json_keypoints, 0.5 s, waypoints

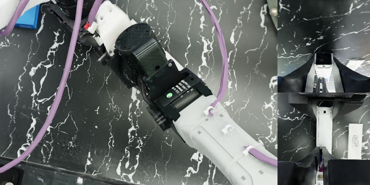R 299 64 45, 39 61 -69, 85 -53 1, 7. L 340 121 15, -7 -10 -99, 84 -54 0, 28. Camera 143 -9 767, 13 3 -99, 22 -98 0
{"right": {"points": [252.2, -8.8, 128.4, 287.1, 71.6, 45.3, 310.3, 57.2, 45.5]}, "left": {"points": [348.5, 133.1, 134.2, 360.8, 107.5, 15.2, 320.0, 133.5, 15.2]}}

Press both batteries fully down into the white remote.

{"right": {"points": [249.4, -9.2, 142.7, 277.2, 74.1, 58.2, 313.1, 51.6, 58.4]}, "left": {"points": [346.3, 135.4, 118.5, 352.0, 117.8, -1.6, 319.8, 138.2, 0.0]}}
